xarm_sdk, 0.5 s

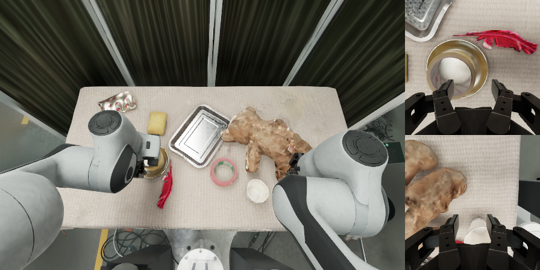R 333 -269 175, 1 -1 -100, -100 -1 -1, 42. L 393 211 102, -1 0 -100, -100 -3 1, 56. Camera 204 -8 838, 38 2 -92, 4 -100 -1
right.set_servo_cartesian([332.9, -269.1, 175.1, -179.5, -0.5, -89.6])
right.set_gripper_position(417)
left.set_servo_cartesian([393.2, 211.5, 101.6, 179.6, 0.2, -88.1])
left.set_gripper_position(557)

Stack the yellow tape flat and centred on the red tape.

right.set_servo_cartesian([313.3, -334.2, 204.6, -180.0, 0.0, -87.7])
right.set_gripper_position(423)
left.set_servo_cartesian([393.1, 211.6, 101.5, 179.7, 0.2, -88.2])
left.set_gripper_position(560)
